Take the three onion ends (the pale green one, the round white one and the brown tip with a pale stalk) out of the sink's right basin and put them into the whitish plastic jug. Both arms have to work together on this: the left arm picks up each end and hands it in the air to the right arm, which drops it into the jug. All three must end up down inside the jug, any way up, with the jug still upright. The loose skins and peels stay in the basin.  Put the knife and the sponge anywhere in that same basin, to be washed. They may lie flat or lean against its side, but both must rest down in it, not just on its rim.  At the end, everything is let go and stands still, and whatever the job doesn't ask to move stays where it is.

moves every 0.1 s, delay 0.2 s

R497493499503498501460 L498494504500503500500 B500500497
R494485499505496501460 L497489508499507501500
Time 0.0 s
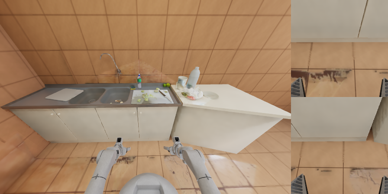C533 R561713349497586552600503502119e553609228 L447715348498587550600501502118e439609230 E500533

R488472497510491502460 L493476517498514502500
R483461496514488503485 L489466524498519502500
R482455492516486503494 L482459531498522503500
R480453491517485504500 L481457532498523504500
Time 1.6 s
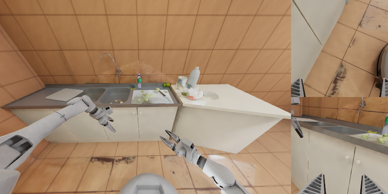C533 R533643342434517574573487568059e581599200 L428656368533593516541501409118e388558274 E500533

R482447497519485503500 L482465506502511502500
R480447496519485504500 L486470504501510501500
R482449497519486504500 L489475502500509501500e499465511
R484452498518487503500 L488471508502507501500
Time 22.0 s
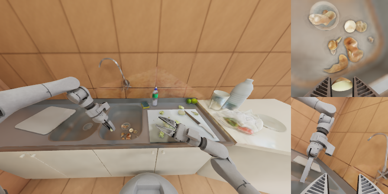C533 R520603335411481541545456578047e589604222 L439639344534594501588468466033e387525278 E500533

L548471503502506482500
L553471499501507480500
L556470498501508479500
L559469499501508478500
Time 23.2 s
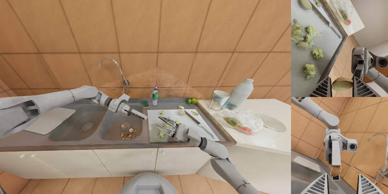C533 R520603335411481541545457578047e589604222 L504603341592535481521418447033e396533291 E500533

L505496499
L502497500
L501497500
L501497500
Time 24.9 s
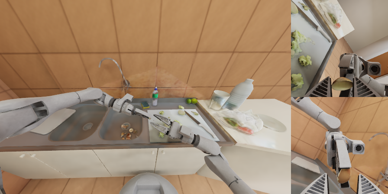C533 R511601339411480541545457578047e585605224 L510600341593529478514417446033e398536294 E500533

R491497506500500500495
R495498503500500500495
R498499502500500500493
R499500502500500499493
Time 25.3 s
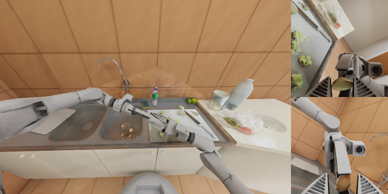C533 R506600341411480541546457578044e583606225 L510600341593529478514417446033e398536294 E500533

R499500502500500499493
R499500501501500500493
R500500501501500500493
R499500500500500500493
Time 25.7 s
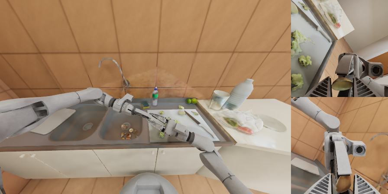C533 R506600342411480541546457578033e583606226 L510600341593529478514417446033e398536294 E500533

R499500499500500500493
R500500500500500500493
R500500500500500500493
R500500500500500500495
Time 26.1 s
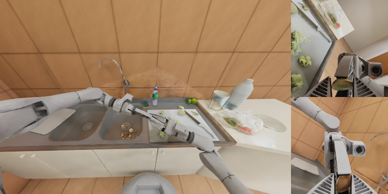C533 R506599342411480541546457578024e583606226 L510600341593529478513417446033e398536294 E500533

R500501500500500500493
R500501500500500500495
R500501500500500500495
R500500500500500500507 L500501500500500500520
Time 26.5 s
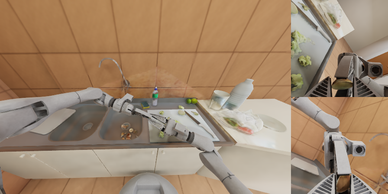C533 R506599342411480541546457578022e583606226 L510600341593529478513417446033e398536294 E500533

L500501500500500500520
L500501500500500500512
hold
hold
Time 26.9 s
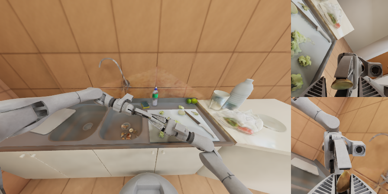C533 R506600342411480541546457578022e583606226 L510600341593529478513417446050e398536294 E500533

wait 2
R501501499 L497500501
R503501498 L495499501
R514502496 L485499505501500501500
R524503494499502500500 L475498508502500502500
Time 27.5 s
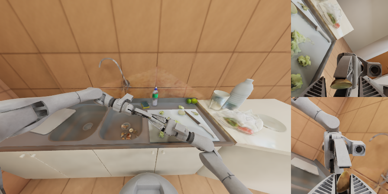C533 R506600342411480541546457578021e583606226 L509600341593529478513417446051e398536294 E500533

R539503500497507501500 L469508515506501507500
R549501505496510502500 L467518519509503511500
R557499513494514503500 L469527523513504515500
R559498519493516504500 L472534526515505518500
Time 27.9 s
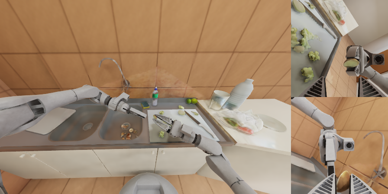C533 R518600342414480547551459576021e586604222 L499603344591536478518421442051e398533294 E500533

R560498522492517504500 L474537526516505518500
R560497522492517504500 L475537526516505518500
R561497522492518504500 L474539525516506519500
R560498522492518504500 L475538525516506518500
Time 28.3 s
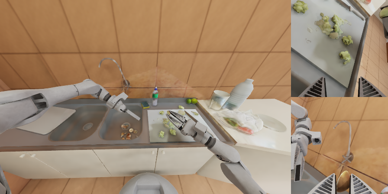C533 R542598351428481567569468565021e589601213 L486619354576562482531441426051e400530297 E500533

R561498523492518505500 L475538525516506518500
R561497523493517505500 L475538524515506519500
R561497523493518504500 L478539521513506519500
R562496523492518504500 L481540517512506518500
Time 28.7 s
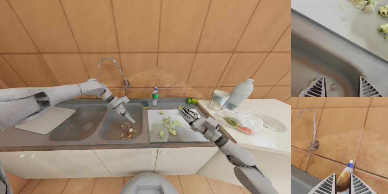C533 R568597361449486585585478548021e591599207 L475636364555583493537468413051e402529298 E500533

R561496522492517504500 L487543510507505518500e517515513
R560497522493517504500e498503506 L493546504503504518500e526519518
R560496523493518504500e497506511 L499548499500504517500
R561493524493518505500 L499546497500504517500
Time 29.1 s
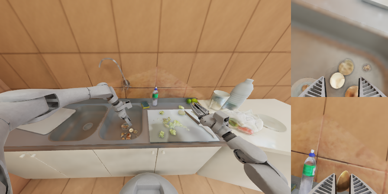C533 R593595370473493596596487526021e592598207 L467653371531595503536491407051e407532303 E500533

R561492525494518505500 L501533499500502513500
R561492525494518504500 L502522498500501508500
R561491525494517504500 L500511500500501504500
R561490525494517503500 L499504500
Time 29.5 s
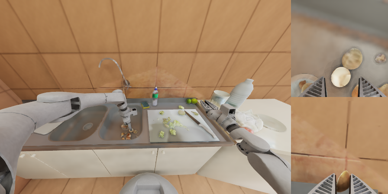C533 R619595380499503600600494501021e592600214 L466669370511599502533498406051e420538310 E500533

R561490525493518503500
R562489525494518504500
R562488526494517504500
R562488526494517504500
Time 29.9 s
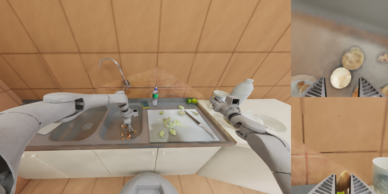C533 R644593389524514596597498476021e596601230 L466671370509600502532499405051e423539311 E500533

R557488525495517503500e501489567
R554487524495516503500e499485566
R539489519497511503500
R528489513498508502500
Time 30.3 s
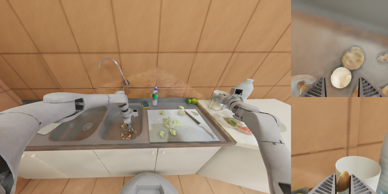C533 R669592398546524586588499453021e598598253 L466671370508600502532499405051e423539311 E500533

R514494506499504501500
R505496502
hold
hold
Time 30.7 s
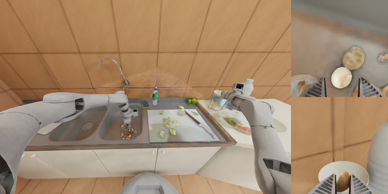C533 R678589403553528580584500445021e598594266 L466671370508600502532499405051e423539311 E500533

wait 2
R503500504 L500503500
R505501508 L499506499
R509502516 L499511499
R514503522 L499515499
R518504526 L501514498
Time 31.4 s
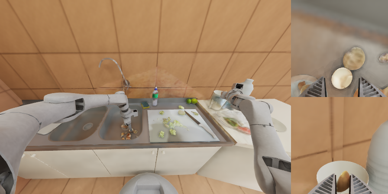C533 R680590405553529580583499445021e599593268 L466672370509600502532499405051e423540311 E500533

R520503528 L501512498
R519502526 L501510499
R517500523 L500509499
R511499516501500500522 L500507499
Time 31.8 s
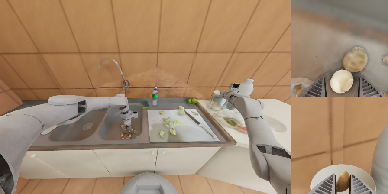C533 R686594415553529580584499445021e600588276 L466677370509600502532499405051e424542311 E500533

R507497511501500500522 L500506499
R503497506501500500513 L501504499500500500495
R501497503 L500503499500500500495
R500498501 L500502500500500500494
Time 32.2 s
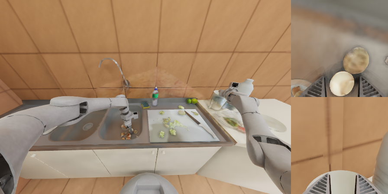C533 R690595420553528580583499445041e600583282 L466679370509600502532499405051e425544311 E500533

R499499501 L500502500500500500494
R499498501 L500501499500500500494
R499498501 L500501498500500500494
L500501498500500500494
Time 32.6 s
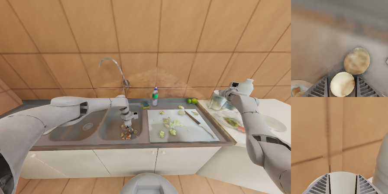C533 R691595421553528580583500445041e600583282 L466679371509600502532499405041e426544311 E500533

L500501498500499500494
L500501499500499500494
L500501499499500500495
L500501499499500500495
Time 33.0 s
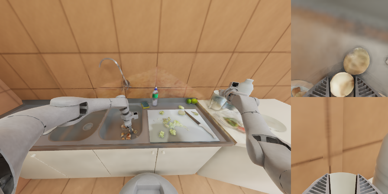C533 R691594421553528580583500445041e600582282 L466679371508600503532500405037e425544311 E500533

L500501499500500500507
hold
hold
R494498494501498499500 L500495499
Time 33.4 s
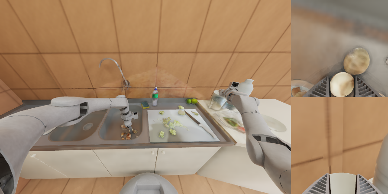C533 R691594421553528580583500445041e600583282 L466679371509600502532499405037e426544311 E500533

R488496487502496499500 L500490499
R479496474502492499500 L500473500500499496500
R471496465503488498500 L501458501500498492500
R462500460503486497500 L500442504500496486500
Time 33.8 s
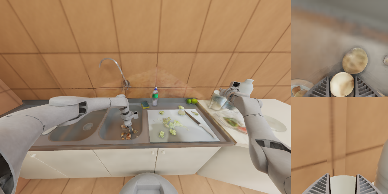C533 R687590418550524583586500449041e601586276 L466677370510600502532499405037e423542310 E500533

R455504460503485497500 L501434503500495481500
R447507463504484496518 L506435499498494479500
R443512466505484496518 L511441494495494479500
R441515469505484497510 L521450487491494480500e482497485
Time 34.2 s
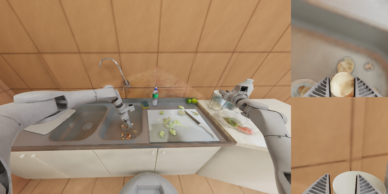C533 R671586404533516593594499467045e604595253 L469654369531595501535490407037e409534304 E500533

R441515470505485498500 L528455482488494481500e490502491
R442514470505485497500 L531465473485494481500
R443512470505485497500 L532465474484494481500
R444511470505485497500 L532464476485494482500
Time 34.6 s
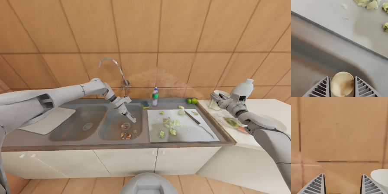C533 R645589393510506599599496490058e600599233 L480634363557582492536467413037e402532298 E500533

R443511471506484497500e483504472 L533463476485494482500
R442511471506484497500e483504477 L533463475484495482500
R444511471506485497500 L532463475484494482500
R444510472505485497500 L532465476485494482500
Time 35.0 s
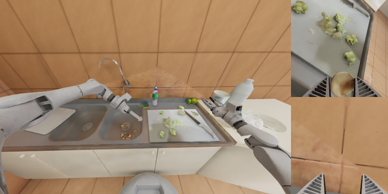C533 R621591381486497599599491513058e595600220 L494618352578560482529440426037e400534296 E500533

R444510472505485497500 L529469476486495484500
R444509472506485497500 L521479482489497488500
R444509472506485497500 L513486487493498492500
R444508473506485497500 L506493494497499496500
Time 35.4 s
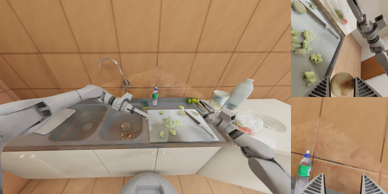C533 R596594370464490593593484535058e591601214 L507603343591535479517420442037e398539294 E500533

R444508473506485497500 L502497498
R444507474506485496500
R444506474506485496500
R444505475507485497500
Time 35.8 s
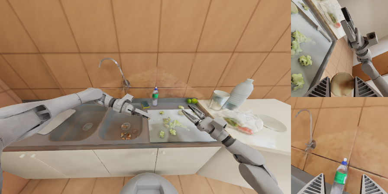C533 R571598359443485581581476553058e587602213 L509601341593529478513417446037e398540293 E500533

R443505475507484497500e490506511
R444504476507484497500
R444504476507485497500
R448504477506486497500
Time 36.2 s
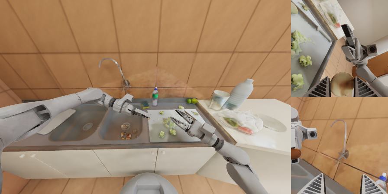C533 R546600347425481563565467568058e585604216 L509601341593529478513417446037e398540293 E500533

R450503478506487497500
R464502486505490498500e508500510
R477501492503494499500e513498508
R494500499
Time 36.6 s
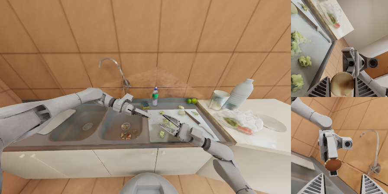C533 R524603337413480545549459577058e582605220 L510600341593529478513417445037e398540293 E500533

hold
R501499501
R501499501
hold
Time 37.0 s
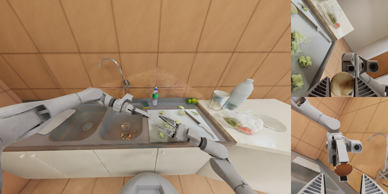C533 R520603335411480541545457578058e585605222 L510600341593529478513417445037e398540293 E500533

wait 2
R496499503
R492498504
R483496508
R477494512
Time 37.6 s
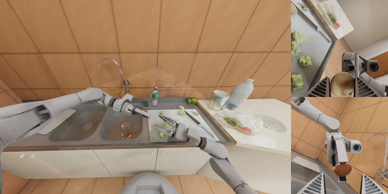C533 R519602336411480541546456578058e585605222 L510600341593529478513417445037e398540293 E500533

R477493512e495503509
R478493512e495503509
R483495509
R487495508
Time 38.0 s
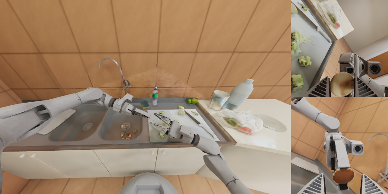C533 R511601340411480541546457578058e582606224 L510600341593529478513417445037e398540293 E500533

R492497505500500500495
R496498503500500500495
R498499502500500500493
R499500501499500500493
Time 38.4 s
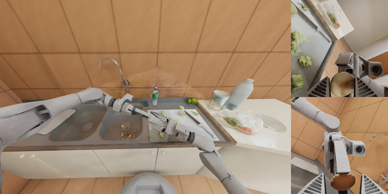C533 R506600342411480541546456578055e581607226 L510600341593529478513417445037e398540293 E500533

R499500501499500501493
R499500501500500501493
R500500500500500500493
R500498500500500500493
